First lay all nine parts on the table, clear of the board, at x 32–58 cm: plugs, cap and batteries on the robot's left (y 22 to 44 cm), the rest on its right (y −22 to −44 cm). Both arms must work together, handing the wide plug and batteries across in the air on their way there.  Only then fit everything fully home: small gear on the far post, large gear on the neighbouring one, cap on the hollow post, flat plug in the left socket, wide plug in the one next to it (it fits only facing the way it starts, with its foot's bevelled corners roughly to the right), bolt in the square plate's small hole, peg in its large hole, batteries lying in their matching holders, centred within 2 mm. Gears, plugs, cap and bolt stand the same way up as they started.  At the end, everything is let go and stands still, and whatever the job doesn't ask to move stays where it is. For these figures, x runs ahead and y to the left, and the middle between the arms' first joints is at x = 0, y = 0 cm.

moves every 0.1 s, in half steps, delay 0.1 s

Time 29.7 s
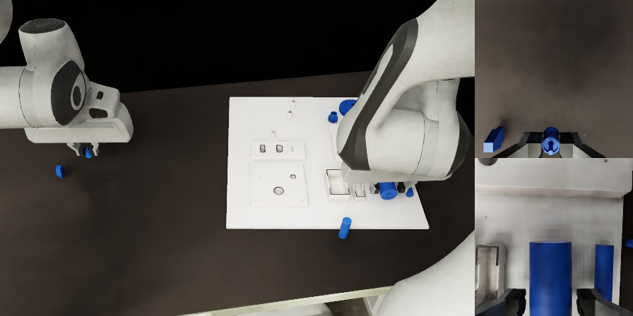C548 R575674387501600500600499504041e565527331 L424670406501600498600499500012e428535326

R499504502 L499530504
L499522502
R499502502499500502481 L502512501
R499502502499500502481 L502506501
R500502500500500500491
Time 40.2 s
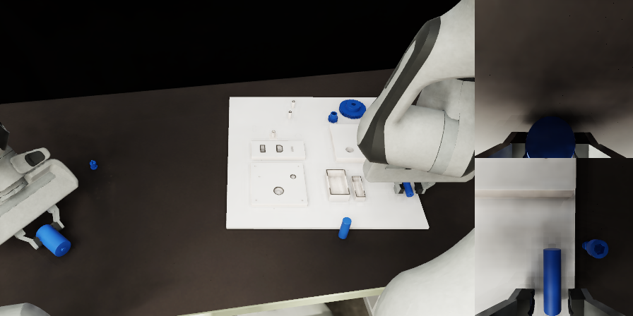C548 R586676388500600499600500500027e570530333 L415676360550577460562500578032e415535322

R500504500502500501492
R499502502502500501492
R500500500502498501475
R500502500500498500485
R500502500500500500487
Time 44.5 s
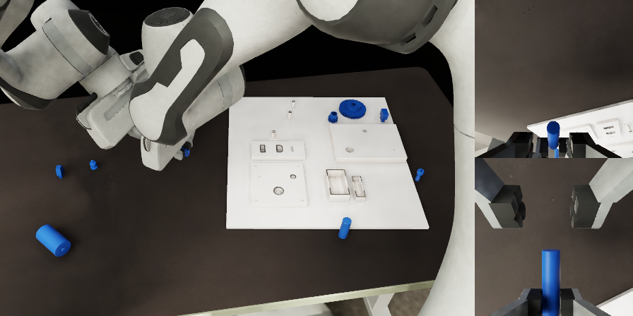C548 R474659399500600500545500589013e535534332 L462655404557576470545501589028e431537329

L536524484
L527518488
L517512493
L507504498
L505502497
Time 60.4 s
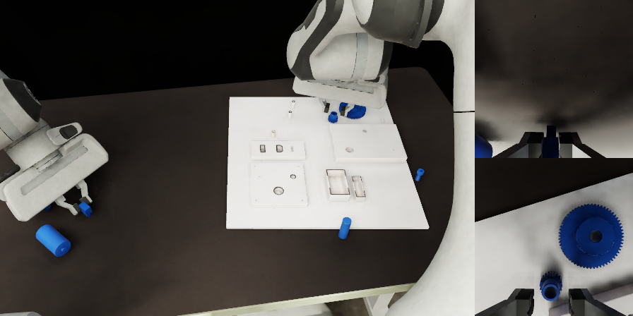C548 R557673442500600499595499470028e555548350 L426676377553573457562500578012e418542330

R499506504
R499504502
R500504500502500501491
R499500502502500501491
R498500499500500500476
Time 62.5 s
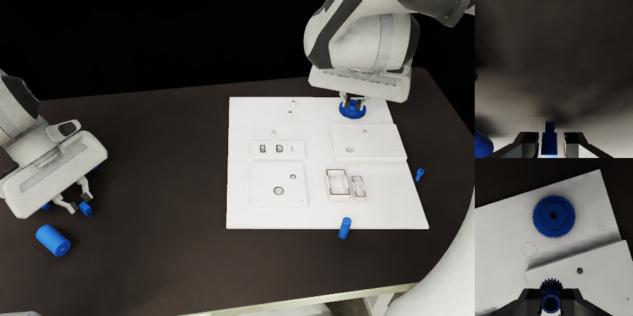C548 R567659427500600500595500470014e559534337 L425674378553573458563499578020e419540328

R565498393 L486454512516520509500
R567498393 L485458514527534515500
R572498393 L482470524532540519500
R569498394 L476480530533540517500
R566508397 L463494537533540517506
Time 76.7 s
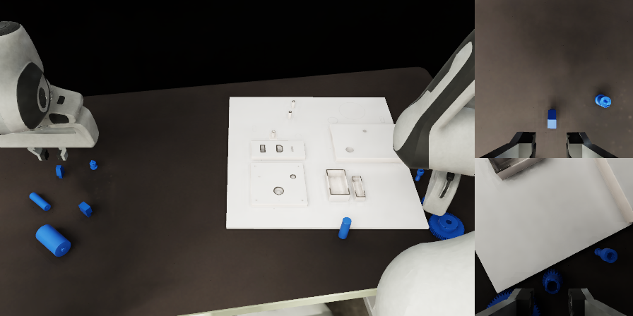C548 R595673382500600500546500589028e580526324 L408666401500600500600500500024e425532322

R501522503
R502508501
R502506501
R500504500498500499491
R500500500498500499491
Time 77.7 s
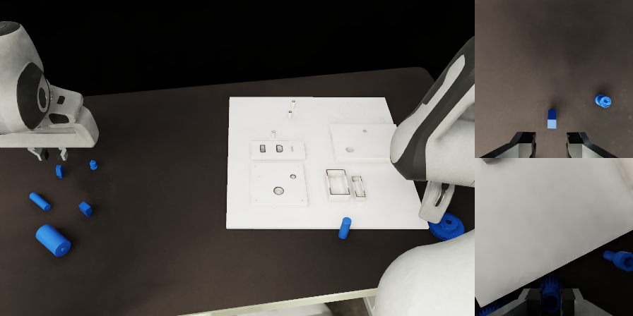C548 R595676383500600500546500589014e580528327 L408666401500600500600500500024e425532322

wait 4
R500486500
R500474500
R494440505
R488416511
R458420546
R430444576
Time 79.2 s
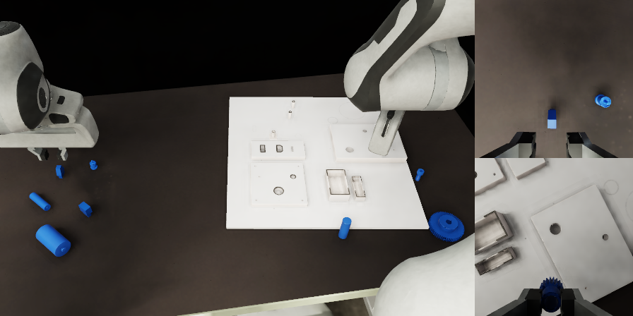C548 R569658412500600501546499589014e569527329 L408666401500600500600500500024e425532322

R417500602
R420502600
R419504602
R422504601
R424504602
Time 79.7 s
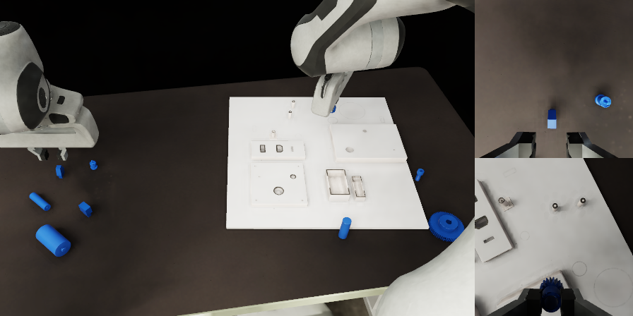C548 R547658438500600501546499589014e563539343 L408666401500600500600500500024e425532322

R435512586
R445522573
R469532545
R485536529
R499526510
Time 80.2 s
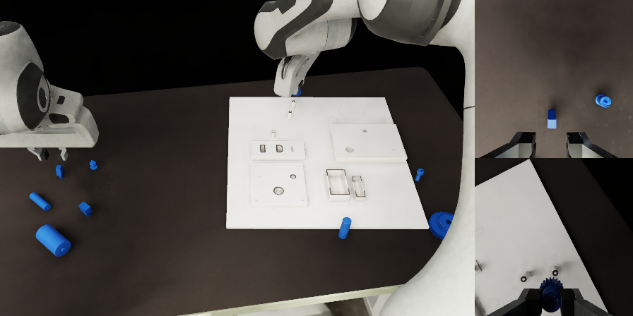C548 R535664453500600500546500589014e557552352 L408666401500600500600500500024e425532322

R502518507
R503506503
hold
hold
hold
hold
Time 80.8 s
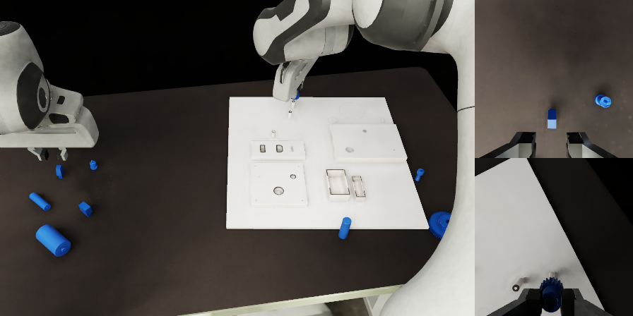C548 R535666454500600500546500589014e557555354 L408666401500600500600500500024e425533323

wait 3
L500514500
L500526500
R500504500 L500542500
R500508500 L499548502
R500512500 L499536502
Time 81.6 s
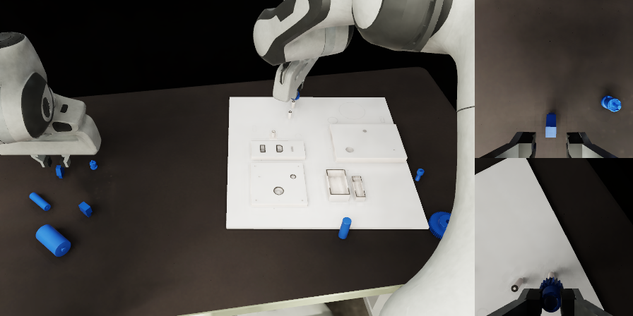C548 R535667454501600500546500589014e557556354 L409673400500600499600500500024e424535325

R500510500 L499522502
R500508500 L499506502
R500506500 L499504502
R499508502 L500502500500502500491
R499508502 L500500500500502500491
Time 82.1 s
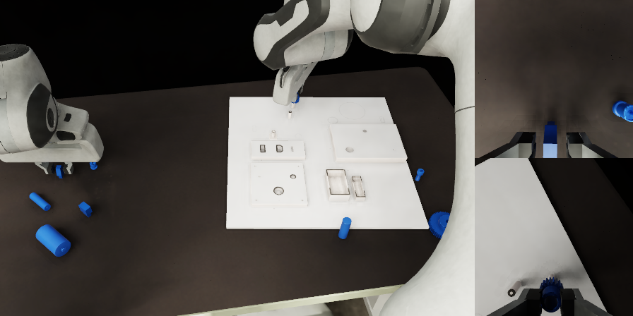C548 R535669454500600500546500589014e557557355 L408677401500600499600500500022e423538328

R499508502 L500498500500500500480
R498506499 L500498500500500500489
L500498500500500500491
L500498500500500500491
L500500500500500500491
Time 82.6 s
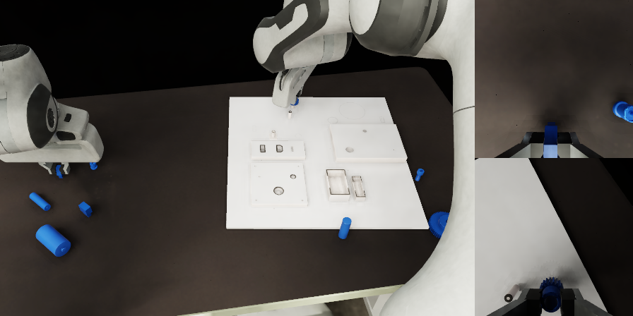C548 R535671454500600500546500589014e557558355 L408676401500600500600500499009e423538328

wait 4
R500504500
R500510500
R500516500
R501520503
R501516503
R501512503
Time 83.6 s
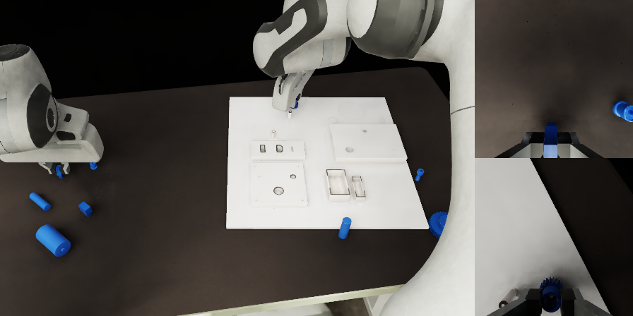C548 R535674454500600500546500589014e557559356 L408676401500600499600500499009e423538328

R501506503500500500514
R501504503500500500509
R500504500500500500509 L500488500
R500502500 L500476500
R499492502 L504444499
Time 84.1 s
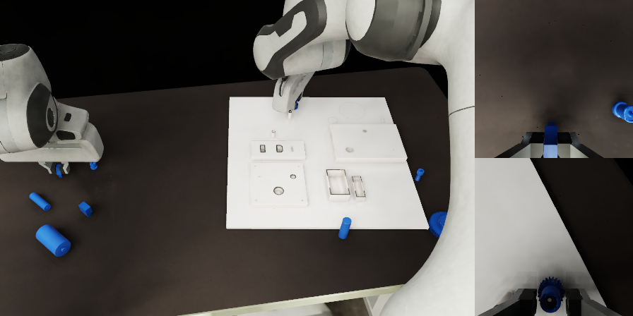C548 R535675454500600500546500589023e557559356 L408675401500600500600500499009e425536326

R500484500 L509422497
R501460498 L551420504
R501444496 L590436508496500499491
R522432465 L622470513
R543434436 L619490515
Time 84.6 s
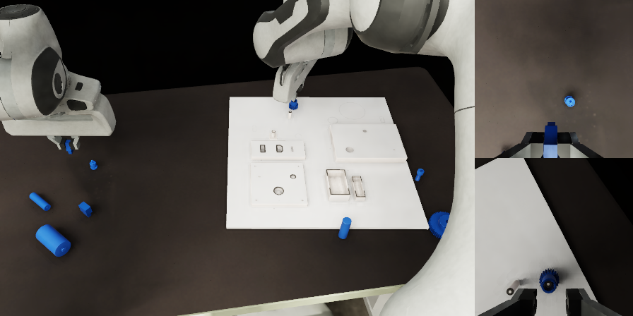C548 R535666454501600501546499589023e557554353 L421659403501600499600499499009e430529319

R568460404 L614500517497498501491
R575482396 L616502518
R576502388499498502525 L622498520496500501491
R574502391501498503525 L618500519
R574496393501500503515 L614500519
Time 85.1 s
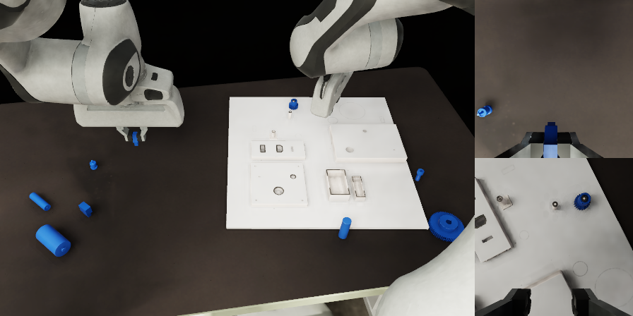C548 R556659428501600500546500589049e565534338 L456658408501600497600499499009e442531322

R574498393 L615500520497498501491
R574498391 L619500517
R574498393 L620498519496500501491
R576498394 L619500521
R576498394 L617500522
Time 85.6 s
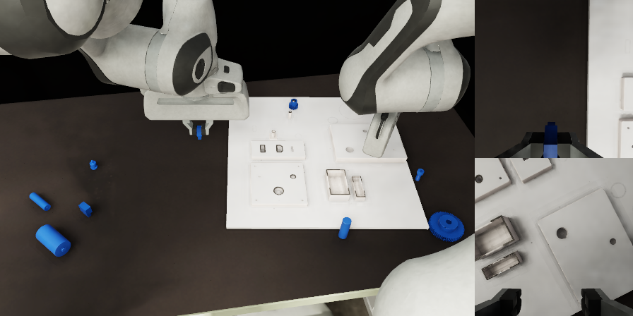C548 R576659400500600500546500589049e571523323 L488659412501600495600499499009e453538326

R576498394 L613506521497498501491
R576498394 L610512518
R571504403 L585528516
R566508410 L561540513497500501491
R546522433 L527542507
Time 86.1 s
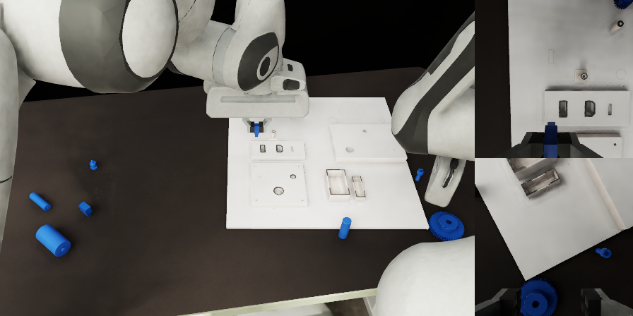C548 R595659375500600500546500589049e574518312 L513664416500600493600500499009e463548331

R535532450 L511536506
R514532477 L502520501
R507526492 L500514500
R502510501 L499506502
L501502503
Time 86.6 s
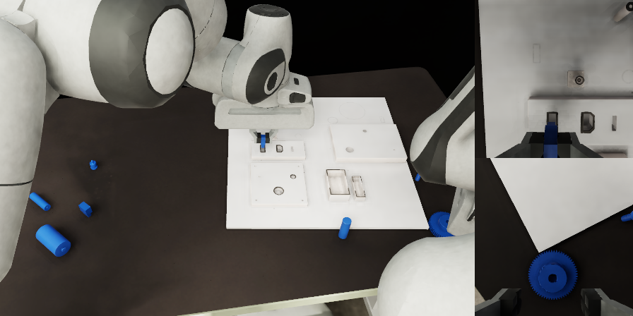C548 R600665368500600500546500589049e578519313 L514670416500600492600500499009e465553334

hold
hold
hold
hold
R500514500
R500528500
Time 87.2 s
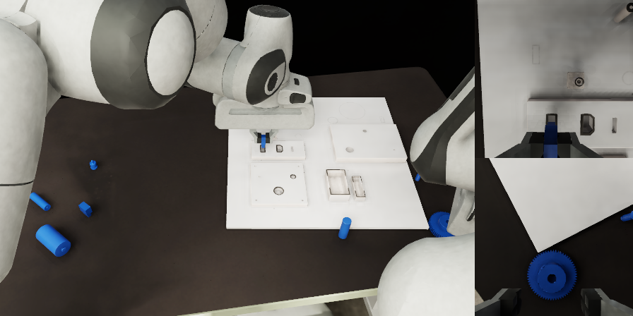C548 R600666368500600500546500589049e579520315 L514670416500600493600500499009e465553334

R499544502 L500502500
R501548503 L500506500
R501536503 L500510500
R501522503 L500512500
R501508503 L500510500
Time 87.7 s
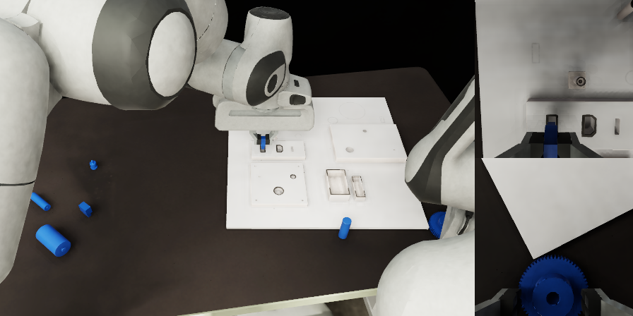C548 R600675368500600500546500589049e582525323 L514672416500600492600500499009e466554335

R501504503 L500508500
R501502503501500498489 L501506503
R499500502501500498489 L501508504
R497500501500500500484 L501508504
R500500500500500500488 L499506504
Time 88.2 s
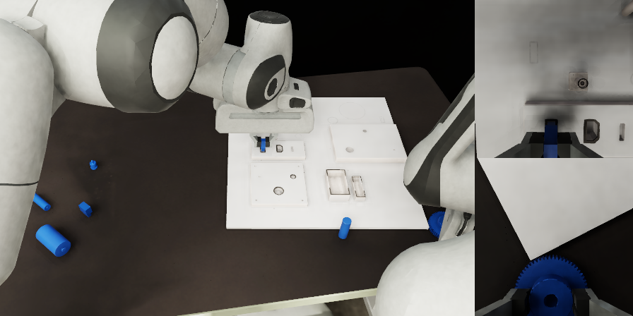C548 R599676368501600500546500589033e582526324 L514674417500600492600500499009e466555335

R503500499500500500490
R500500500500498500490
R497500501500500500490
hold
L500502500
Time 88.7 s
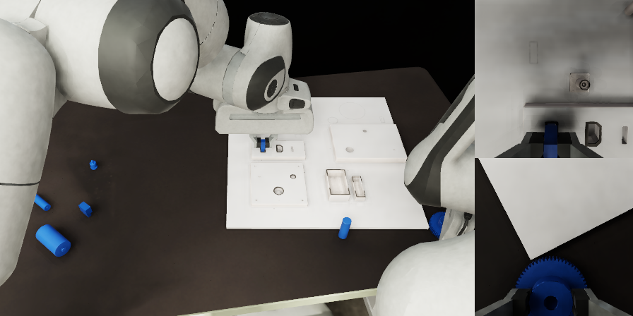C548 R600676368501600500546500589033e582526324 L514674417500600492600500499009e466556335

L500504500504500499491
L500508500508500501491
L500508500511500499491
L499506497508500501491
L499504497506498500491
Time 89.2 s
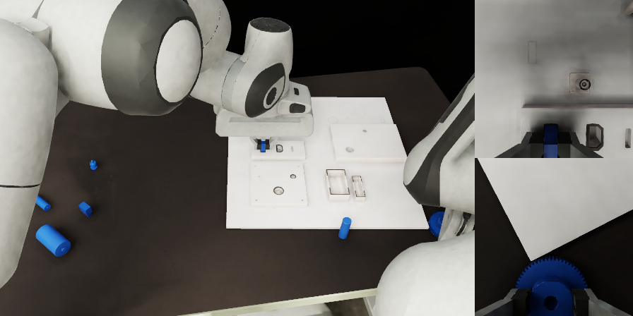C548 R599676368501600500546500589033e582526324 L515675417500600498600500499009e467555335

L499504497504498499514
L499502497502500501510
L499502497500500500509
hold
R502488501 L501492498
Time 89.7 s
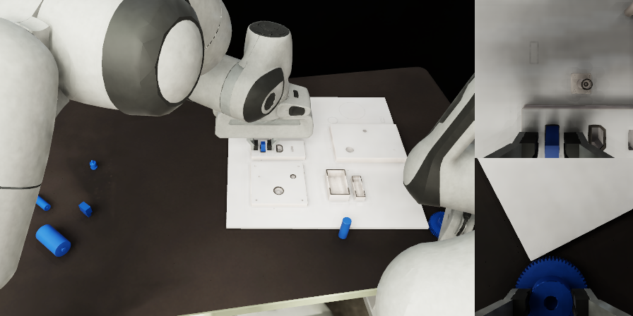C548 R599676368501600500546500589033e581525322 L514676417500600500600500499016e467554334

R502476501 L501484498
R497442503 L501466498
R490416505 L501454498
R459418537 L477436486498488499500
R435438567 L455424475498478499500
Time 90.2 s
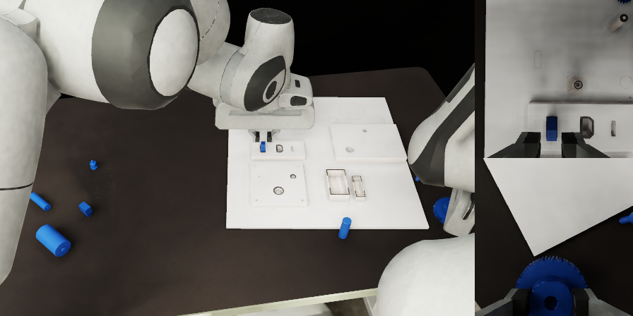C548 R598661371501600501546499589033e577520316 L514667417500600500600500503016e465548331

R412476594 L417444459500474500500
R415494597 L399470449500472500500
R422504595498498499490 L388500442501472498500
R419504596 L390502444501472498500
R419500596 L392498445500472500511
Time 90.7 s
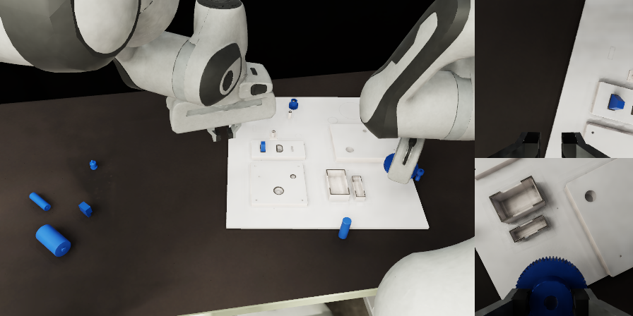C548 R575658396501600500545500589033e570521320 L488659405500600499596500529016e456533321

R419500596 L394498445500472500511
R419502596 L394500445500472500507
R419500596 L394498445500472500500
R419500596 L394498445500472500500
R419500596 L394498445503472499500
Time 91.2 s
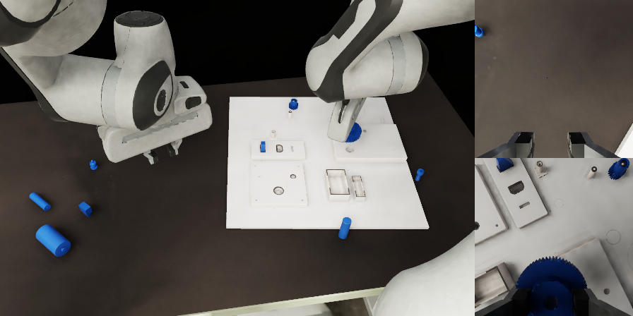C548 R552658420500600500545500589033e564530334 L460658392500600498584501554027e447525313

R422504595 L394500445503472499500
R422504595 L394500445500472500500
R437514581 L404504451500474500500
R449520568500498500490 L415512458500478500500
R473530540 L441526469500482500500
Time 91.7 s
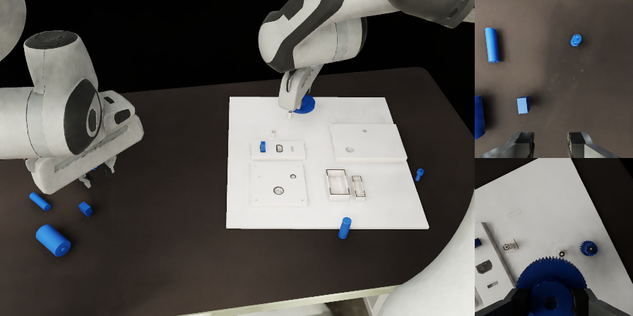C548 R534661442500600500544500590033e558543346 L433659379500600499568501573027e439521308

R486532523 L459534477500486500500
R498524506 L484530491502492501500
R501516504 L493524496502496501500
R501506503 L500508500
hold
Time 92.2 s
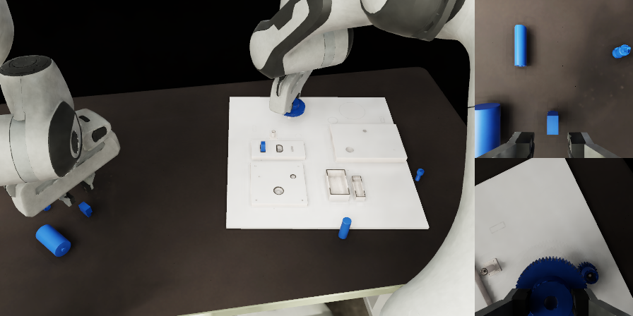C548 R532667444500600500544500590033e557549350 L427665376499600499562501578027e438523311

hold
hold
hold
hold
hold
L501514498
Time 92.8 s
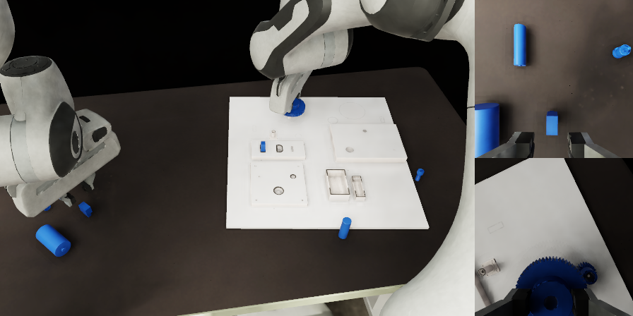C548 R532667444500600500544500590033e557549350 L427665376500600499562501578027e437524312

L503528497
R500502500 L503546499
R500506500 L502550501501502498500
R500510500 L499538504
R499512502 L497524503
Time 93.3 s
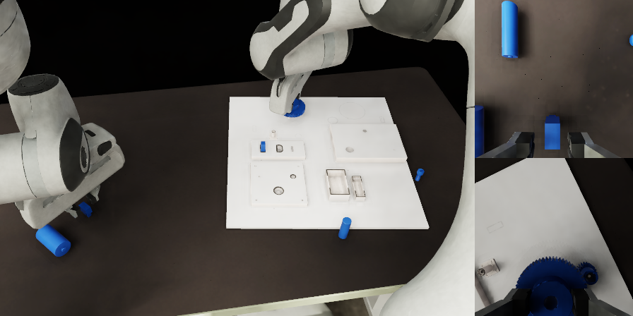C548 R532668444500600500544500590033e557549351 L428675375501600499563500578027e437527318

R499510502 L501510504
R499508502 L504506501
R500506500 L499504502500500500490
R500506500 L497502501500500500490
R500506500 L499500502500500500480
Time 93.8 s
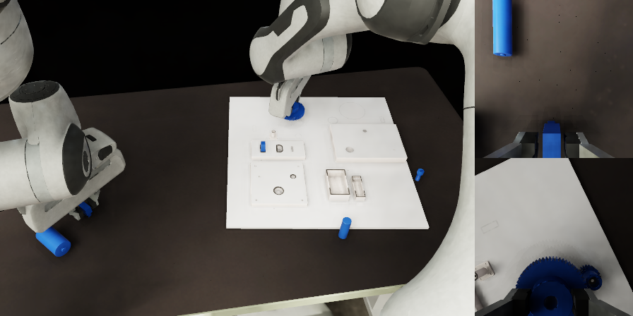C548 R532670444500600500544500590033e556551351 L428676376501600499563500578013e436529320

R500506500 L500500500500500500487
R500504500 L500500500500500500488
L500500500500500500488
L500500500500500500488
hold
R502506501
R502512501
R500518500
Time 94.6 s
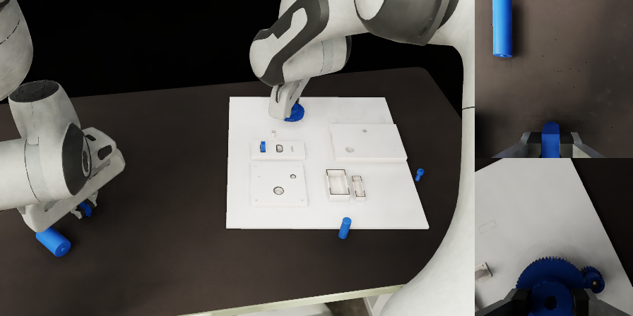C548 R532672444500600500544500590033e556552352 L428676376501600499563500578012e436529320

R500520500
R500516500
R502512501
R502508501500500500514 L500488500
R502506501500500500509 L500474500
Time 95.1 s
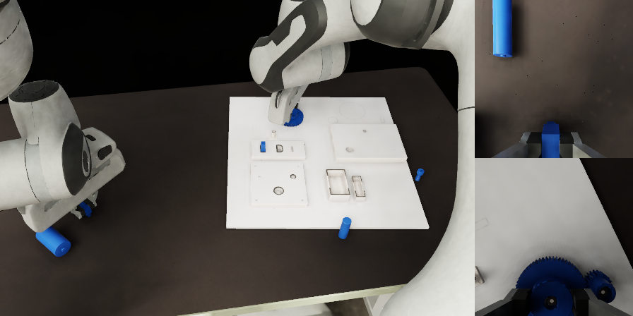C548 R532674444500600500544500590033e556553353 L428676376501600499563500578012e437527317

R502506501500500500507 L508440502499506502490
R503506505 L513414504499512502490
R503498505 L557420520498520499490
R503490505 L590442535496526499490
R503466505 L618482550496528499490
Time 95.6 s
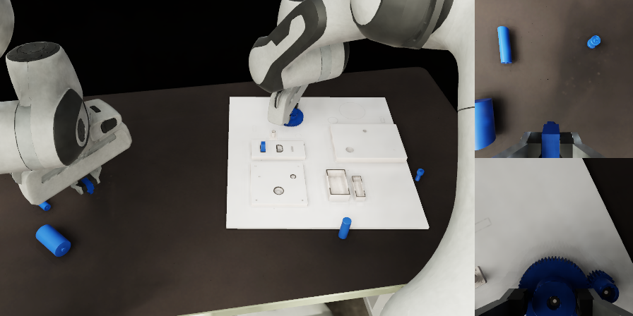C548 R531674444501600499544500590038e556551352 L438659380501600499574500567012e440521308

R505444504 L620498553497526501490
R529424480 L613504553497526501490
R552426456 L613502553497526501490
R582454432 L617498554496526499490
R596478423499502502500 L615502553496526499490
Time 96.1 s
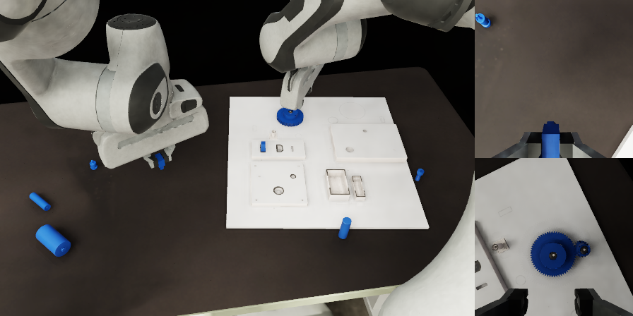C548 R542658438502600500544499590038e560541344 L470658393502600496589500546012e449526314

R597502418499502502490 L615502553498528499490
R597500420501500503490 L615502555498528499490
R598496422501500503494 L617500554497528501490
R599496420501500503507 L615502555496526501490
R599498420 L615504555497526501490
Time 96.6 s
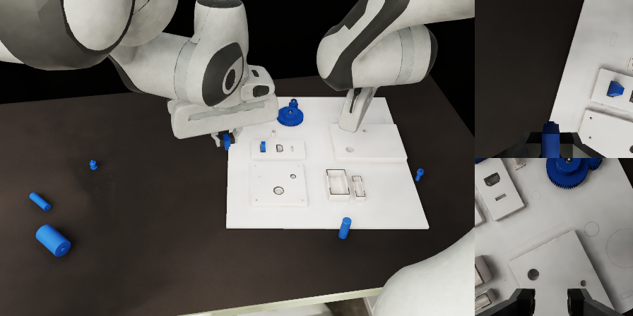C548 R569659418501600500546500589026e570530333 L502658406501600494598500522012e459537324

R598498422 L611508554498526499490
R590502428 L590524545498522499490
R581508436 L571538535497520501490
R557518451 L535546522499514502490
R544526461 L517542512499510502490
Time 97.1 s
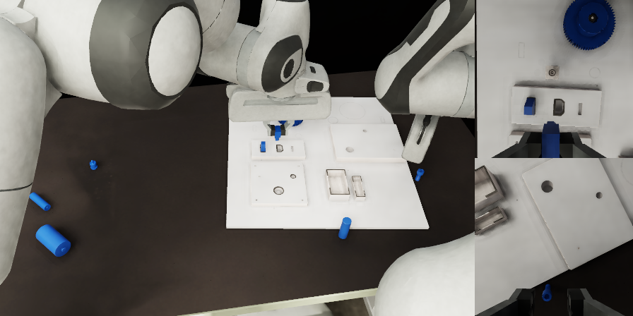C548 R592660401500600500546500589026e576525325 L524666416501600492600500502012e468552332

R521526481 L501526504
R509524492 L498516506
R500510500 L499506504
hold
hold
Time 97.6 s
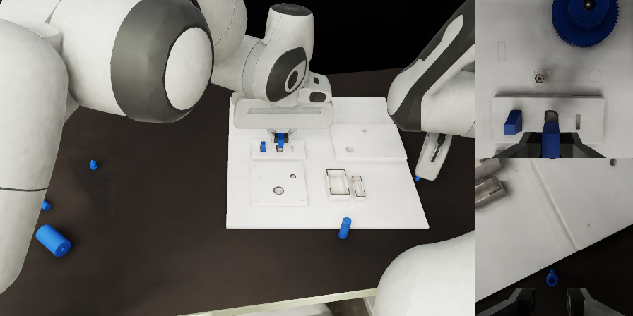C548 R595665398500600500545500589026e579526326 L524670416500600491600500500012e469557334

hold
hold
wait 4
R500514500
R500528500
R501544503 L500504500
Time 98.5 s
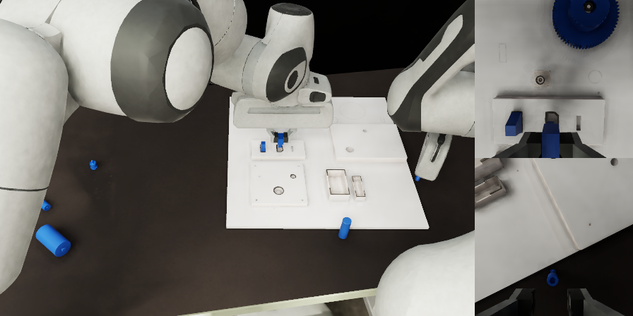C548 R594667397500600500545500589026e579527327 L524670416500600492600500500012e469557335

R501550504 L500508500
R501538504 L502510501
R501526503 L502510501
R501510503 L500508500
R501506503 L500508500
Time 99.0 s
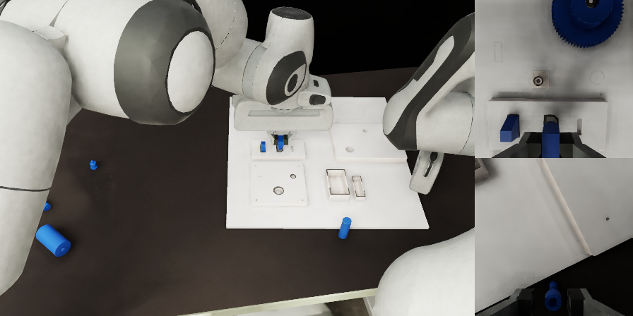C548 R595675398500600500545500589026e581532333 L524672416500600491600500500012e469558335

R501504504501502498491 L499508502
R501504503501502498491 L499506504
R499502502500500500478 L499506504
R499502502500500500487 L499508502
R501502503500500500489
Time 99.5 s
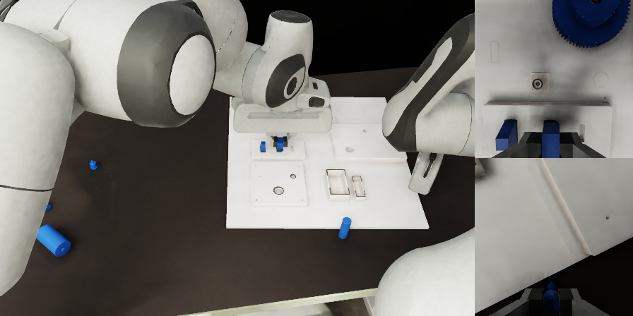C548 R595675398501600500546500589012e581532333 L524674417500600491600500500012e470559336

R499502502500500500489
R500502500500500500489
hold
L500500500503500499490
L500504500504500499490
L500506500508500501490
L500508500508500501490
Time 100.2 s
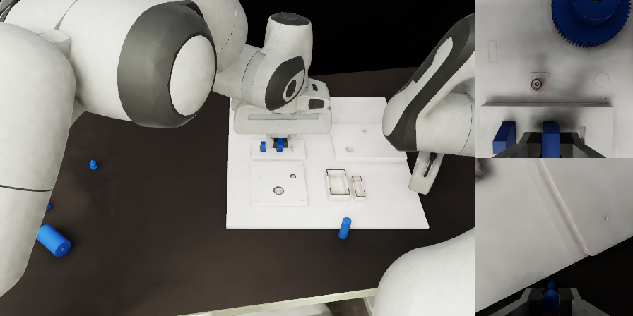C548 R595675398501600500546500589011e581532333 L524675417500600494600500499012e470559335

L500508500508500501490
L501506498507500498490
L500506500504500499514
L500506500502500501509
L500504500500500500509
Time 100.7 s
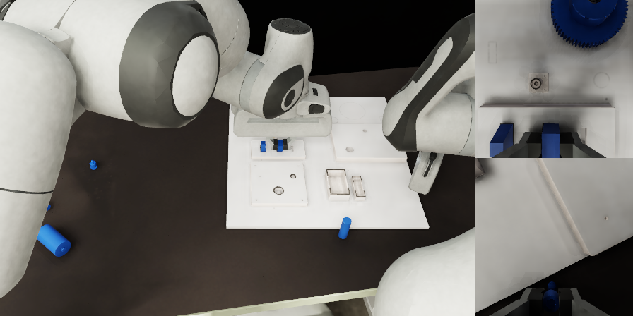C548 R595675398501600500546500589011e581532333 L524675417500600498600500499022e470558335

hold
L499492497
L499484497
L499464497
L498450499
